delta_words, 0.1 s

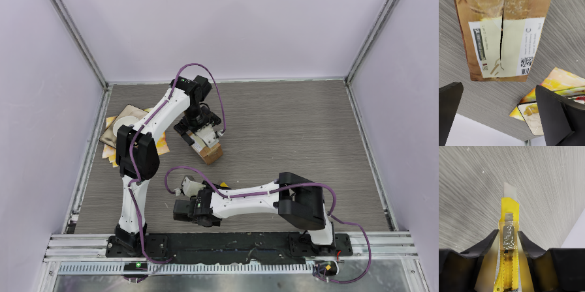R -7 870 332, 10 68 73, 42 -69 59, 24. L -116 829 566, 12 99 -3, -76 8 -65, 87. Camera 956, -3 86 51, 100 3 0

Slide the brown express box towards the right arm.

R right 6 up 26 near 4 tipaway 2 ccw 10 tipright 7 close 24 L right 4 down 4 near 3 tipaway 3 cw 2 tipleft 1
